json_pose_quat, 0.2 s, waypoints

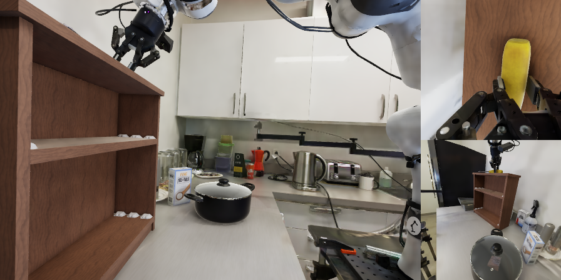R 767 51 508, 40 25 -88, -85 -25 -46, 35. Camera 424 530 354, 19 -98 -4, -98 -20 5
{"arm": {"position": [0.767, 0.051, 0.508], "rotation": [0.225, -0.786, 0.569, -0.091], "gripper": 0.035}}

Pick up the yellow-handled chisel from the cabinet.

{"arm": {"position": [0.757, 0.048, 0.524], "rotation": [0.224, -0.786, 0.569, -0.092], "gripper": 0.000}}
